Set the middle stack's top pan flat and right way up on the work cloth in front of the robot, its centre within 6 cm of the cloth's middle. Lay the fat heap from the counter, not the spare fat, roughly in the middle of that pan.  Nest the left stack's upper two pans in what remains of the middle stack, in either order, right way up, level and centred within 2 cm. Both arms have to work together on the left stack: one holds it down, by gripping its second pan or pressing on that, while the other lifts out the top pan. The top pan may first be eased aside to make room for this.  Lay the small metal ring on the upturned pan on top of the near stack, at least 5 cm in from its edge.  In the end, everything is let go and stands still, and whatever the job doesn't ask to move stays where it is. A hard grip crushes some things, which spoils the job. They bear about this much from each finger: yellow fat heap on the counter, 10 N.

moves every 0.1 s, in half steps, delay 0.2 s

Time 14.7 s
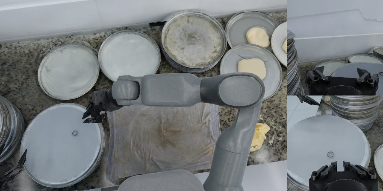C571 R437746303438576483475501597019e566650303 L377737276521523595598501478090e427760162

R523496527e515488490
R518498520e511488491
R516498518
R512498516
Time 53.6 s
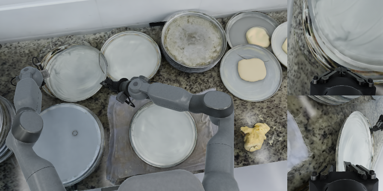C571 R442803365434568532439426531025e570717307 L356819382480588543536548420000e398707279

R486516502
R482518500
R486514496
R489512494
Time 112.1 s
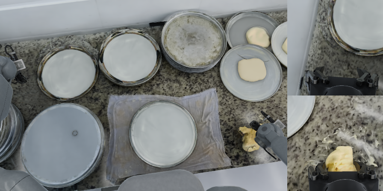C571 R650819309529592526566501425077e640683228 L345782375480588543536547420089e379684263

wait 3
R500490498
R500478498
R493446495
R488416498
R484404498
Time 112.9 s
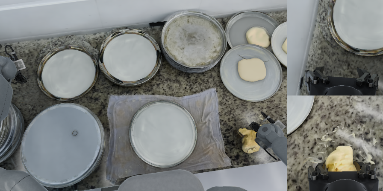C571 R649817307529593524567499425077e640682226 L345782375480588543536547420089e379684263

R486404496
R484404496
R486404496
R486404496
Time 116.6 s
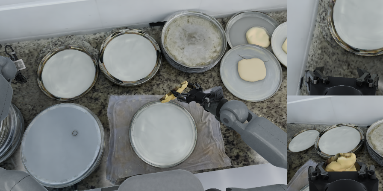C571 R533761345439560552575521563076e639691241 L345782375480588543536547420089e379684263

R463516413513428463500e476422561
R505528418507436459500e474420547
R540534426503446458500e476420533
R568534442502456456500e475422521
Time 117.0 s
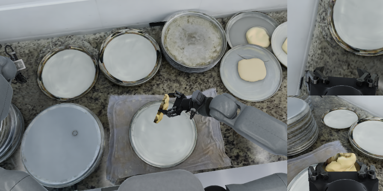C571 R519765326434572522535503594076e635680254 L345782375480588543536547420089e379684263

R587528455499464458500e476426511
R591520463499470462500e479434503
R590514473498478466500e482442498
R579506482498486471500e484454496
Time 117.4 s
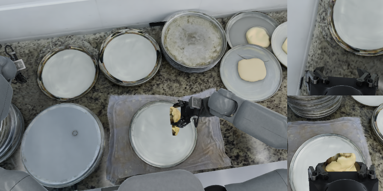C571 R533772314454588504504498600076e631666258 L345782375480588543536547420089e379684263

R562502488497490477500e488466496
R537500493498494486500e492478499
R515500496499498494500e496488499
R506500497
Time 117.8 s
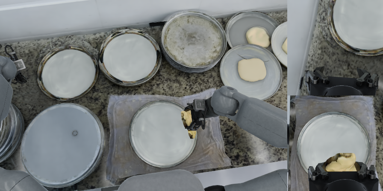C571 R546773311470595499493499600076e628658257 L345782375480588543536547420089e379684263

R502502496
R502502496
R502502496
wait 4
R487522494
R473544490
R466558483
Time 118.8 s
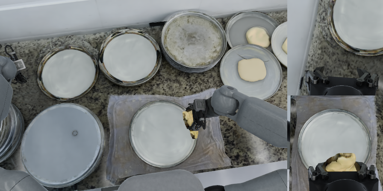C571 R547774311472596499493499600076e627657259 L345782375480588543536547420089e379684263

R466560481e464492560
R455552476e453484565
R447542473
R447532473
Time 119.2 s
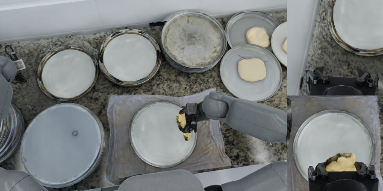C571 R540784310471596499494499600076e622657268 L345782375480588543536547420089e379684263

R447536475
R443542476e437496568
R447544475e429494567
R457552474
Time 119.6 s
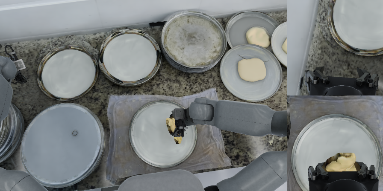C571 R529790306471596499494499600076e614658280 L345782375480588543536547420089e379684263

R459560476
R466554480
R470556480e441522551
R470564484e435528552
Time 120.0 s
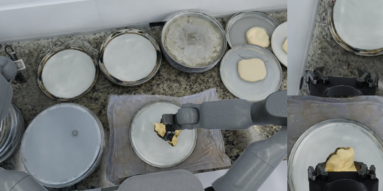C571 R520800303472596499493499600077e602660292 L345782375480588543536547420089e379684263

R486546486
R492540487
R489544494
R493544495
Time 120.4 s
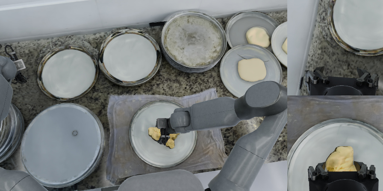C571 R516810301472596498493500600076e593665300 L345782375480588543536547420089e379684263

R499538496e476520517
R500520498e483508510
R502510498
R500504500500500500514
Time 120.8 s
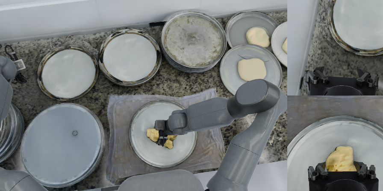C571 R514817301471596498493500600076e589670303 L345782375480588543536547420089e379684263

R500502500500500500514
R502502498500502500510
R502502498
hold
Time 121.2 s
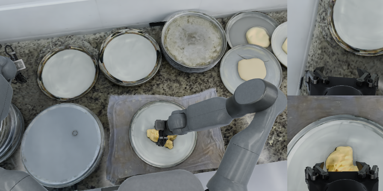C571 R514817301472596498492500600087e588670303 L345782375480588543536547420089e379684263

hold
hold
R500482500
R500464500
R503428506
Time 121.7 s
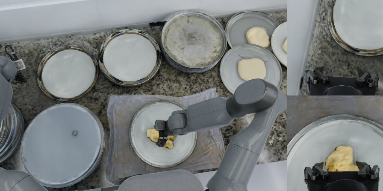C571 R514817300472596498493500600088e589669303 L345782375480588543536547420089e379684263

R509404511
R525392527e538406438
R540394535e542404425
R528434532
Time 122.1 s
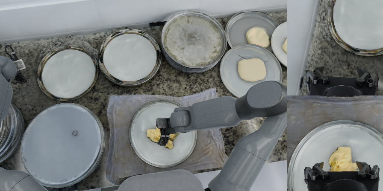C571 R517803300472596497493501600088e594660297 L345782375480588543536547420089e379684263

R508474519
R500496502
hold
hold
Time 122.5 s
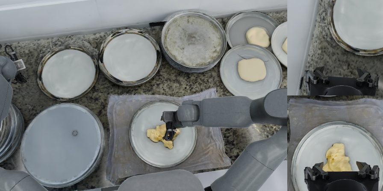C571 R521793304472596498493500600088e598650289 L345782375480588543536547420089e379684263

hold
hold
hold
hold
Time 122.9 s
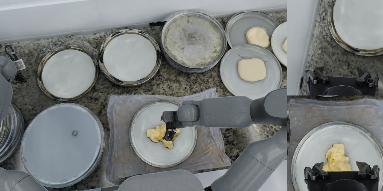C571 R521793304472596498493500600088e598650289 L345782375480588543536547420089e379684263

hold
hold
hold
hold
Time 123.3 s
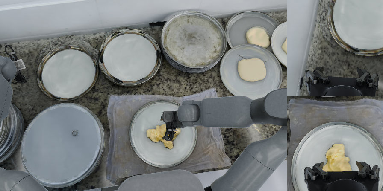C571 R521793304472596498493500600088e598650289 L345782375480588543536547420089e379684263

hold
hold
hold
hold
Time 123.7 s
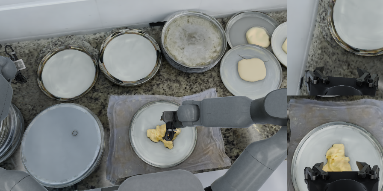C571 R521793304472596498493500600088e598650289 L345782375480588543536547420089e379684263

done
